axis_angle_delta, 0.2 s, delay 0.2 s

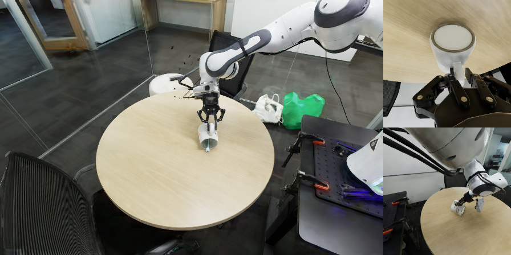R 580 -77 109, -30 54 -78, -90 -42 5, 34. Camera 404 554 741, 29 -66 -70, -92 -40 -1

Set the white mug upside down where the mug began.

position: 1.2 -0.4 -0.2; rotation: 0.89 -0.43 -0.15 3.2; gripper: 3.3
